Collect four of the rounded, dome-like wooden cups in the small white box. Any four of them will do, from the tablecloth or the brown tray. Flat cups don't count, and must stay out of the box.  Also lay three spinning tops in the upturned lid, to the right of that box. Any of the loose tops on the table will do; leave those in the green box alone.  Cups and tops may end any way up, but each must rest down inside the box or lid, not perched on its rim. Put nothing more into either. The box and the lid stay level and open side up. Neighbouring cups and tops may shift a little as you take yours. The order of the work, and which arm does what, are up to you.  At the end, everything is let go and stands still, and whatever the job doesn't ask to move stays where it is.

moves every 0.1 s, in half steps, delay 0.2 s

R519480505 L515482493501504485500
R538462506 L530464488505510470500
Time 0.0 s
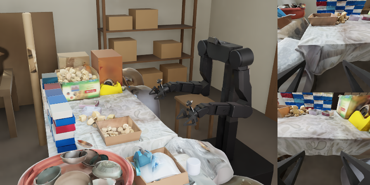C520 R525696765413537468465497593100e635694818 L566700659413538469467501594099e683694687

R552444509 L530428477502512473491
R553444511 L527416467498510476491
R551442513 L528424476501512475491
R550440514 L532432478499512474500
R552440515 L531434475500510472492
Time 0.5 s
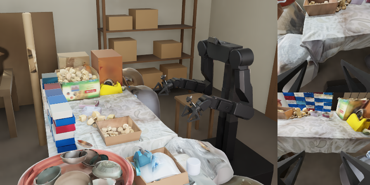C520 R535686767413538468464497593100e641693820 L575691657428567481477503597088e681690675

R552440515 L530434477500510472495
R552442515 L528432476500512472493e493402331
R549442516 L531436475500512472495e510316256
R549442516 L545444465487518461492
R552442515 L543446476491518462495
